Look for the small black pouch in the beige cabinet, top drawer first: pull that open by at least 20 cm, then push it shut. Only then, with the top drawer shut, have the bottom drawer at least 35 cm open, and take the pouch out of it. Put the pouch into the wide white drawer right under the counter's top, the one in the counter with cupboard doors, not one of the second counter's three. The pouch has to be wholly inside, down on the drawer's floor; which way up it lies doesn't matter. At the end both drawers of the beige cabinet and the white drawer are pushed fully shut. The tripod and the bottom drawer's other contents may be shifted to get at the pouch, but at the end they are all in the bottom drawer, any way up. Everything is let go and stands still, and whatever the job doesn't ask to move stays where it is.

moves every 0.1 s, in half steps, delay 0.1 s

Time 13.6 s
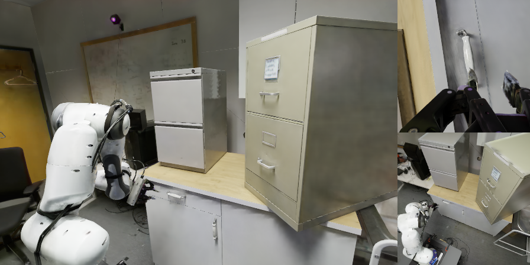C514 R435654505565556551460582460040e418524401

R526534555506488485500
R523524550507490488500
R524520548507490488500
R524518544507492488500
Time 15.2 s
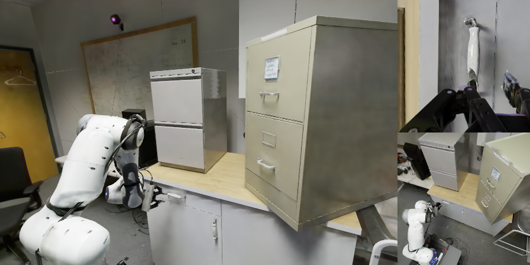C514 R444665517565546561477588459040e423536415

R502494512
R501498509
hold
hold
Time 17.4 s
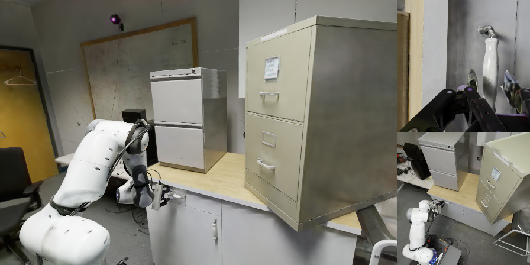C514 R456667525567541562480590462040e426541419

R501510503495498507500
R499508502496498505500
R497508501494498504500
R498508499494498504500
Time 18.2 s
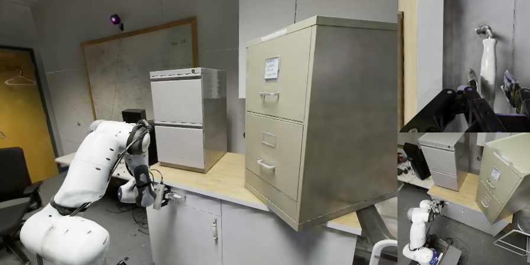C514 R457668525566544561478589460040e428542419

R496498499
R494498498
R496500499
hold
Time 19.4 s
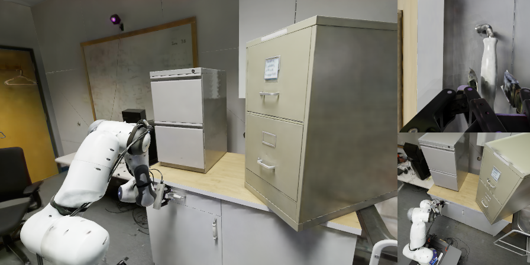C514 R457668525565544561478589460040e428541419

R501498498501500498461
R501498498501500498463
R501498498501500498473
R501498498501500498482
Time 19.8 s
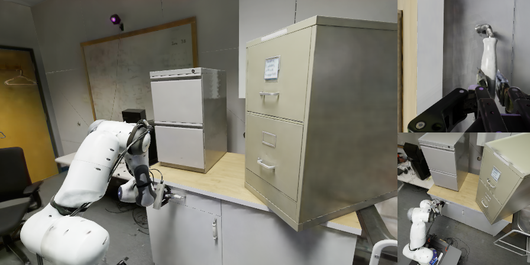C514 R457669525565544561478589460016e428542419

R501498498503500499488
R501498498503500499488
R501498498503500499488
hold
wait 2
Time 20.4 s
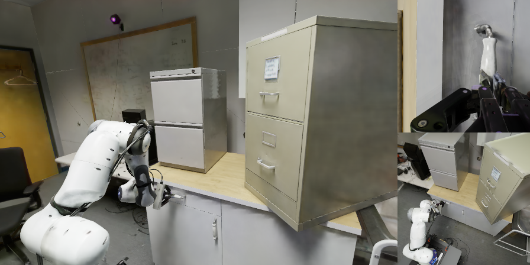C514 R457669525566544561478589460013e428542419

hold
R487498473
R473498449
R459498424
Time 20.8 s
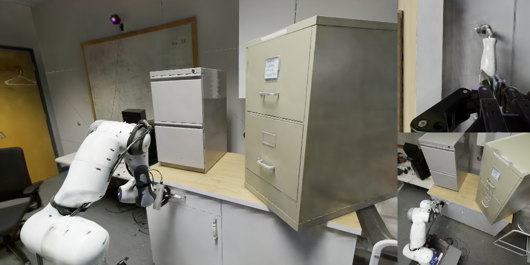C514 R456669525566543562479589461013e427541418

R448498402
R446498397
R442498391
R440498390
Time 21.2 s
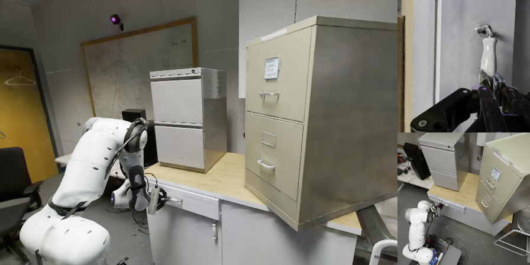C514 R451668516566542562480590462013e425538416

R442498391
R440498390496500505490
R441498389494502504490
R440498390494502504490
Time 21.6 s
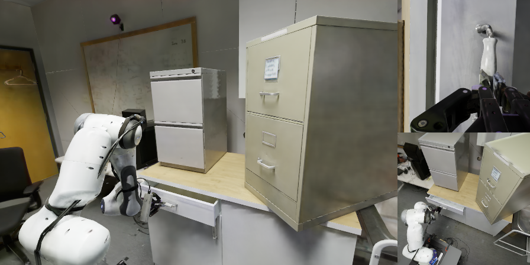C514 R444669502566541563480590462013e421533412

R440498390495502502490
R440498390
R444498396
R455498418
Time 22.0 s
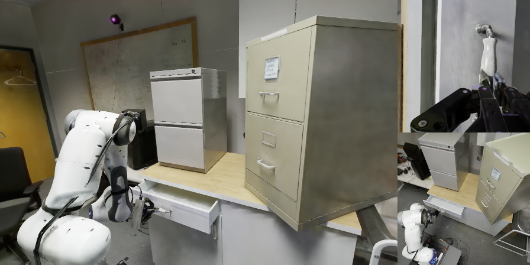C514 R437669491566542563480590462013e418530410

R460496428
R467496437
R469496443
R471496448
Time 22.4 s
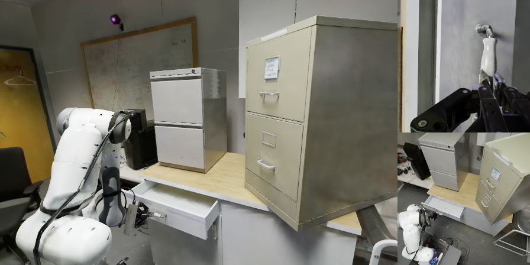C514 R432669481566542563480590461013e414528407

R475496454
R478496459
R479496461
R480496464
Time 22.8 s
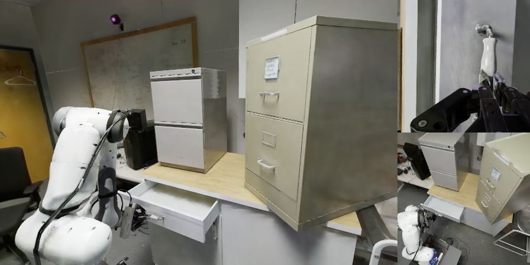C514 R430669477566542563480590461013e413527406

R480496464
R481496467
R484496470
R486496475
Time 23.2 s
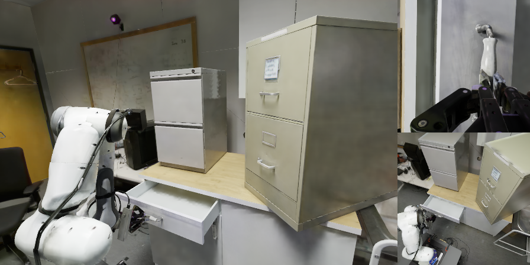C514 R429669475566542563480590461013e412526406

R488496480
R490496483
R491496484
R491496484
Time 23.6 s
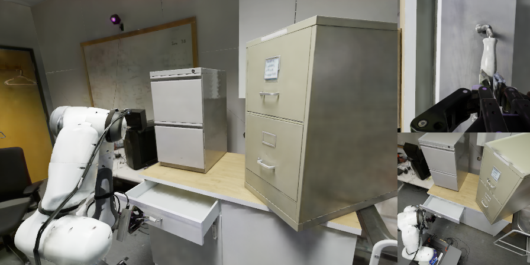C514 R428669474566542563480590461013e412526405

R493496486
R494496489
R495496490
R495496491
R479486477499502504540
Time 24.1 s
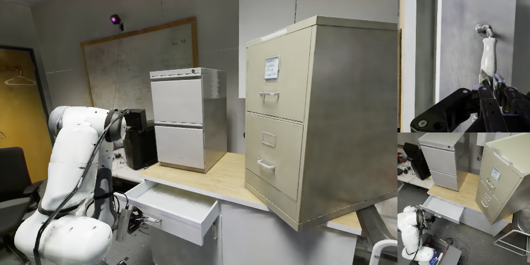C514 R428669474566542563480590461013e411526405

R463476462499502504540
R461440457499504502539
R463406468502506501530
R490368494502508501521
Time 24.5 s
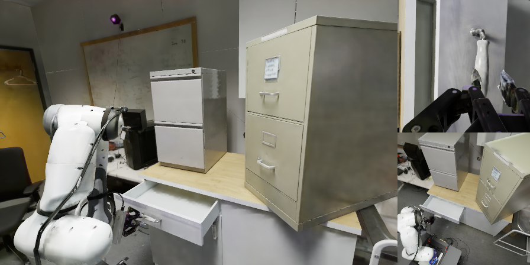C514 R424665467568542560479590461040e408522398

R510344513502510501513
R538334519502512501500
R555332518502512501500
R577342507502512501500
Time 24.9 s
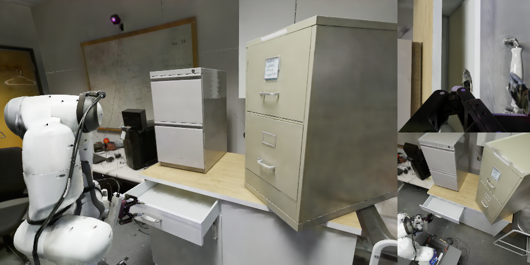C514 R428644468573540556478591464053e403514377

R591352499501512503500
R597360493501512503500
R598366491501512503500
R598368491501512503500
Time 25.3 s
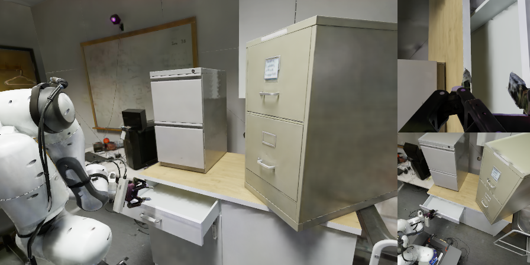C514 R442626467578538551477592467053e399512356

R595368492501510503500
R597368495503510503500
R596368497503510503500
R597368500503510503500
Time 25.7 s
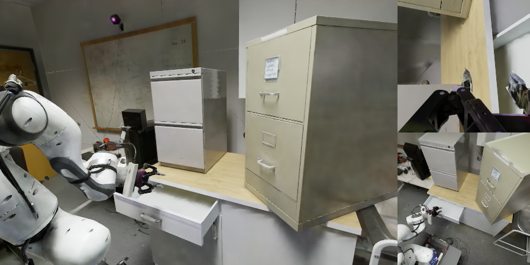C514 R460606464583535543476593471053e396514340

R597366504501510503500
R598364508501508503500
R601364512503508503500
R603364512503508503500
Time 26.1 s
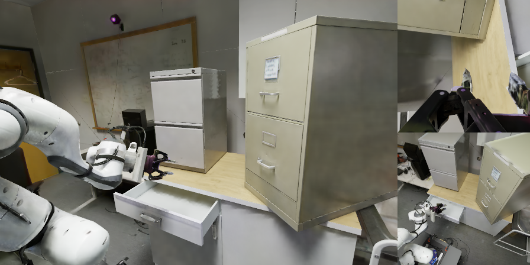C514 R473590461586534537475593474053e394516333

R605364511503508503500
R607364512501508503500
R611364514501508503500
R612364516501510503500
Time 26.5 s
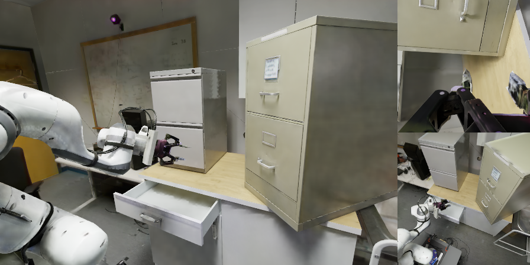C514 R488572458589532531473594478053e394517331

R614364517502510501500
R617366520502510501500
R621368520502510501500
R625370521500510500500
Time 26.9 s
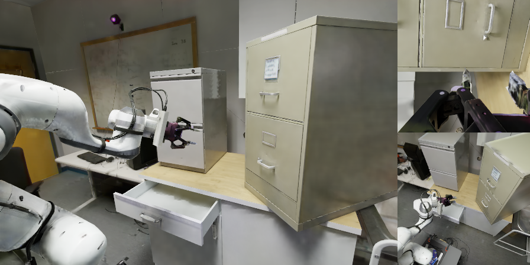C514 R504552456592531524473595483053e395516333

R627368520500510500500
R598402524500506500500
R599400522500508500500
R604394520500510500500
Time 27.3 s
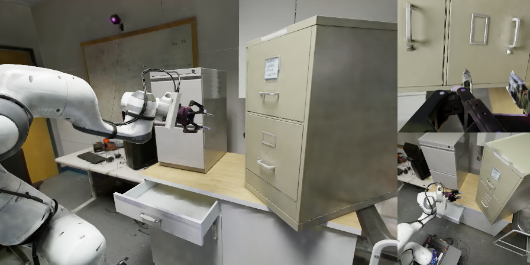C514 R516538455593530520472595485053e398514338

R619376515499512497500
R599400517499508497500
R603396517499510497500
R610396515499510497500
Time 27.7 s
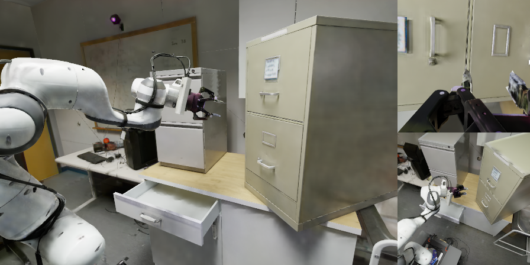C514 R529524454595529514472595488053e403512345

R627380511499512497500
R604404513499508497500
R606434520499506497500
R608462525
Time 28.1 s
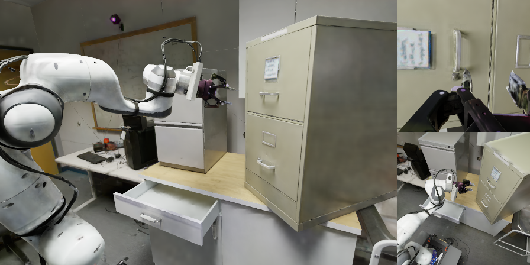C514 R540513452595529510472596491053e408511351

R608474525
R610482526
R605484528
R596484529
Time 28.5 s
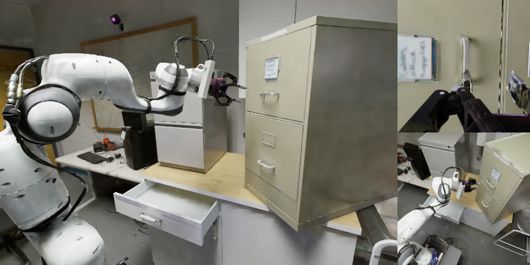C514 R552513453595530506471595491053e414511358

R579482529
R569478527498496495500
R561476526498496495500
R555476524500494496500
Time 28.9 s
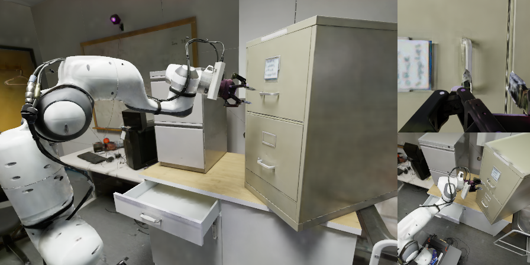C514 R560515454595530505471595491053e419512363

R553476523499494497500
R550476520499494497500
R548476519498494495500
R548476521498494495500
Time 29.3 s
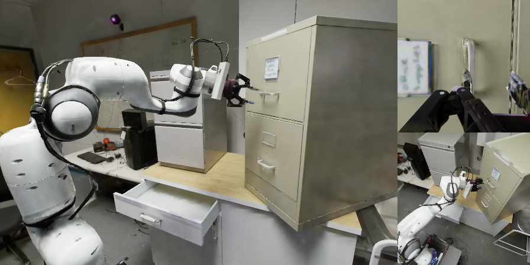C514 R564515454595530505470595492053e421512366

R546478520498494495500
R539476520498494495500
R533476520500494496500
R529476518500494496500
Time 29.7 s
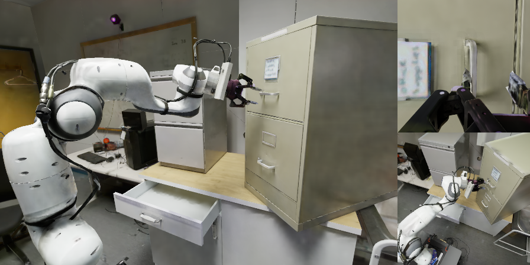C514 R566515455595530505470595491053e422512367

R528474517500494496500
R526474517500494496500
R526476517498494495500
R525478514498494495500
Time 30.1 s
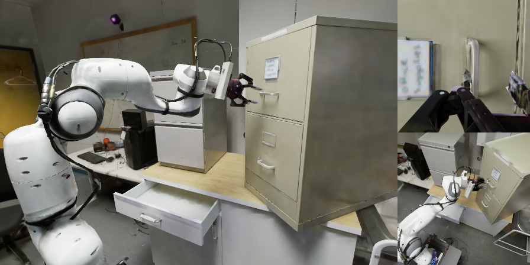C514 R567514456595530507471595491053e423513368

R518484509
R510490506
R503494503
hold
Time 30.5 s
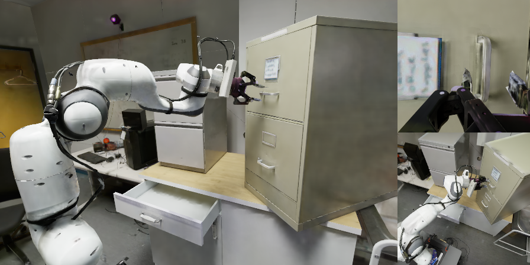C514 R570512457596528508473596490053e425513370

R496500499
R494502498
R494502498
R494504498
R494504498
R494504498
R494504498
R494504498
R494504498
R494504498
R494502498
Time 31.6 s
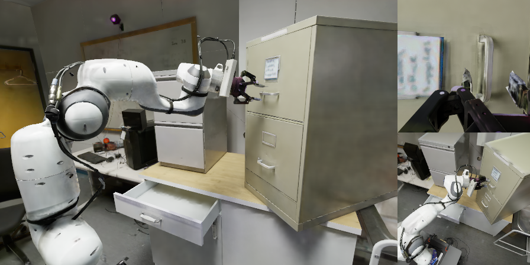C514 R570512457596528508473596490053e425513370

R494500498
R496500499
hold
hold
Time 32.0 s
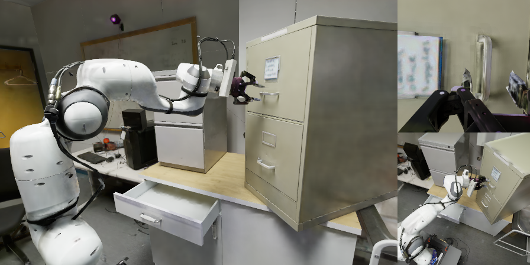C514 R570512457596528508473596490053e425513369

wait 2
R506500496
R509500493
R515500489
R518500488
R516500487
R514500493
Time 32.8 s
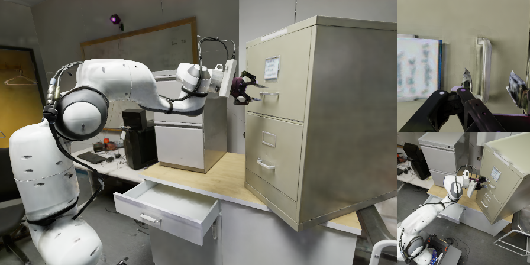C514 R570512456596528508473596490053e425513369

R510500495
R510500497
R510500497
R510500497
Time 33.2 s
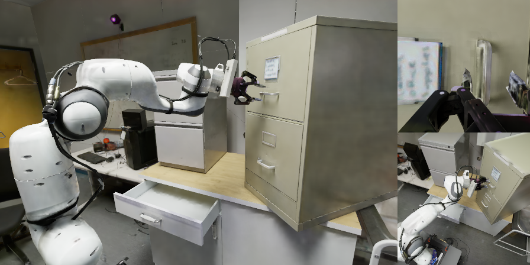C514 R571512456596528508473596490053e425513369

R506502500
R506502502
R503502503
R503502503
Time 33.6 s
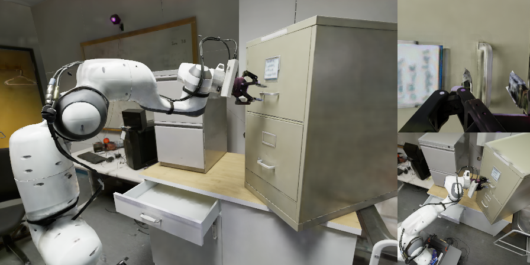C514 R572512455596528508473596490053e425513369

R503500503
R503500503
hold
R502496501
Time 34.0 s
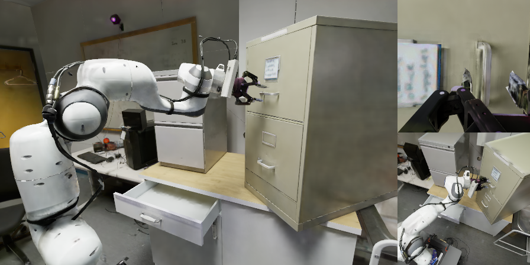C514 R572513455596528508473596490053e425513369

R502496501
R502496501
R502496501
R502496501
R502496501
R502496501
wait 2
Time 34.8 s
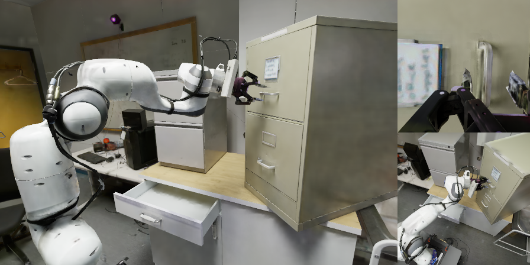C514 R572512455596528508473596490053e425513369

hold
R500502500500502500460
R500500500500502500460
R500500500500502500460
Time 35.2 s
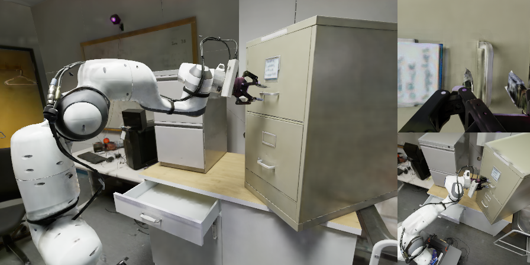C514 R572512455596528508473596490046e425513370

R498500499502502501460
R499500497502502501469
R499500497501502503479
R499500497500500500488
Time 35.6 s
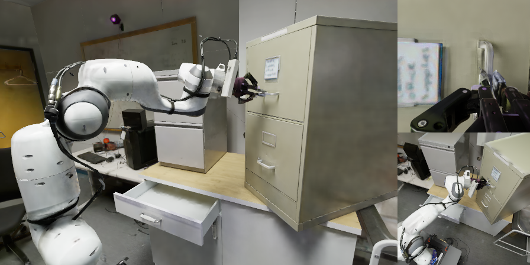C514 R572512456596528508473596490012e425513370

R499498497500500500489
R499498497500500500489
R499498497500500500489
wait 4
R472498489
R446498479
R417498470
R389498459
R372500454
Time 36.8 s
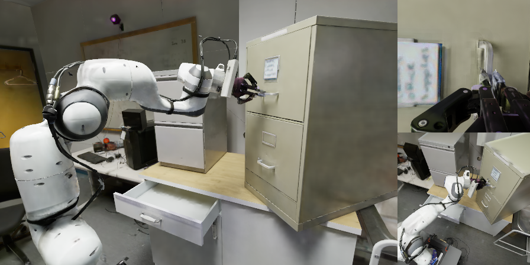C514 R571512455596528508473596490012e424513368

R357500448
R350498445
R352498446
R350498445
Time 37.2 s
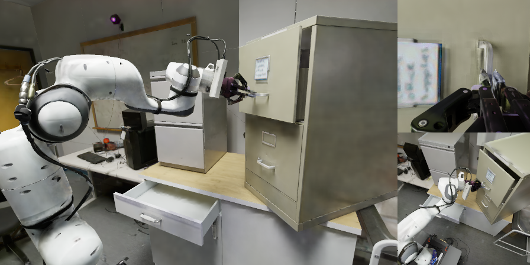C514 R559512451595529508472595490012e416511360

R350498445
R353498447
R353498448
R355498449
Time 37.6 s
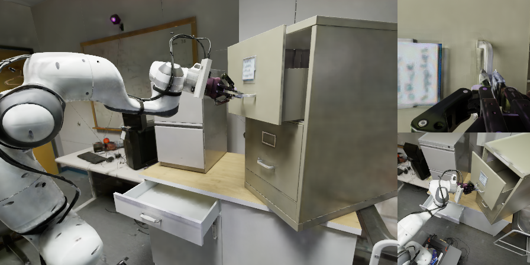C514 R545512446595530508471595490012e408511350

R360498451
R385498459
R394498463
R405498467
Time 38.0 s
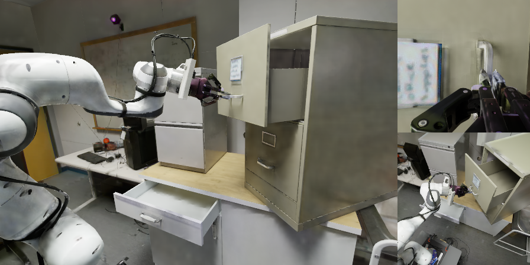C514 R531512441595530508471595490012e400513341

R413498470
R419498472
R424498474
R430498477
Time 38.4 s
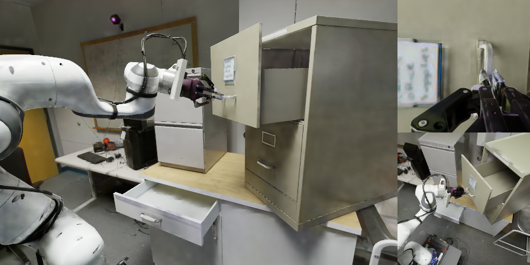C514 R525512439595529508471595489012e397514337

R433498478
R435498479
R435498479
R437498480
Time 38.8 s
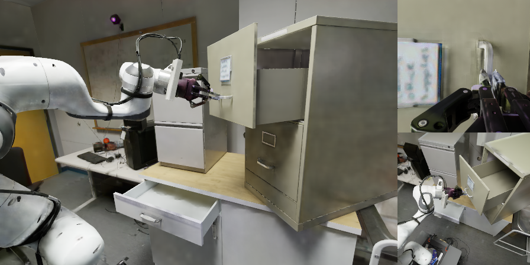C514 R522512438595529508472595489012e395515335

R443498482
R448498484
R452498485
R456498487
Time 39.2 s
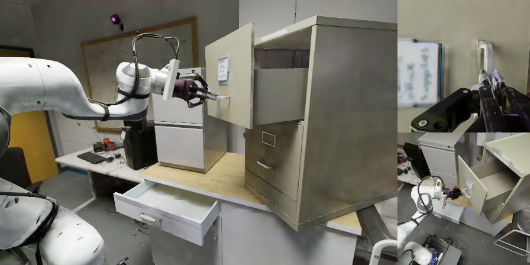C514 R520512437595529508472595490012e394516334

R458498488
R458498488
R458498488
R458498488
R486498497
R515498506
R537498515
R565496526
R594496535
R611496541
R624496545
